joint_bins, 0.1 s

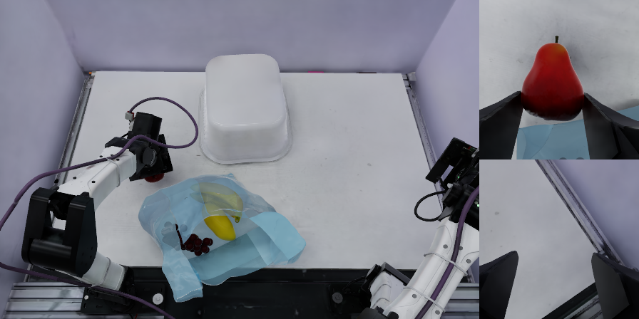R joints -39 49 63 -50 -4 -2, 198 -452 280, 67 -46 -58, -57 -82 0, 78. L joints -13 88 55 -31 -14 -26, 327 261 86, 47 14 -87, 29 -96 0, 58. Camera -168 12 974, 51 1 -86, 0 -100 -1

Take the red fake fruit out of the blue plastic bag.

128 128 128 128 128 128 214 122 133 140 120 127 125 47
